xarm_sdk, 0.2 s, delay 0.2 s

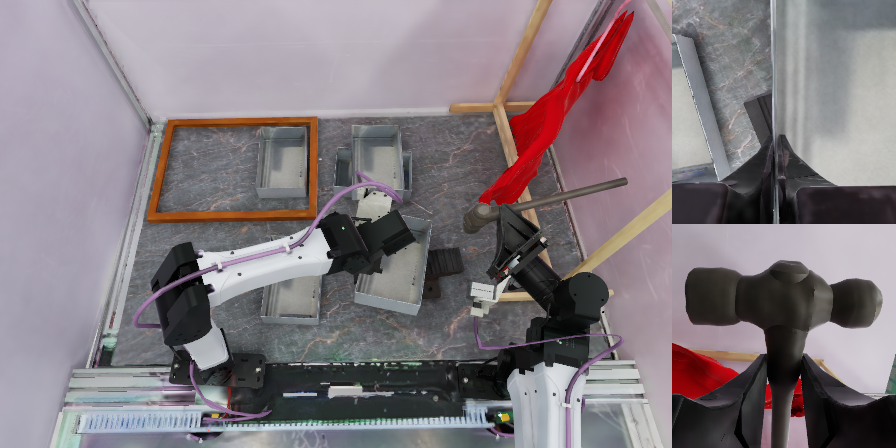R 236 -236 311, 75 66 8, -22 13 97, 26. L 210 3 166, 56 -11 -82, -18 -98 0, 3. Camera -165 30 998, 48 4 -88, 5 -100 -2
right.set_servo_cartesian([236.4, -235.7, 311.4, 85.0, 13.9, 130.2])
right.set_gripper_position(250)
left.set_servo_cartesian([209.9, 3.2, 166.5, 179.7, -34.7, -10.2])
left.set_gripper_position(25)

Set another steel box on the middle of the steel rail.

right.set_servo_cartesian([232.2, -233.8, 323.5, 83.4, 15.8, 130.4])
right.set_gripper_position(0)
left.set_servo_cartesian([196.4, 10.2, 154.8, 177.9, -38.0, 10.5])
left.set_gripper_position(0)
